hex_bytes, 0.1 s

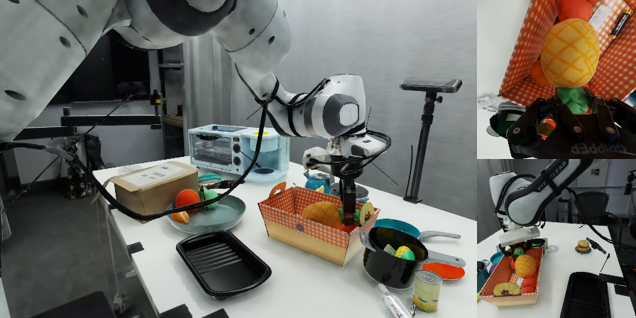R 267 339 688, 8 100 -3, 26 1 97, 48. Camera 421, -1 25 97, 100 2 0

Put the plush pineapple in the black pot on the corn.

7D27F16EE800800800E8D
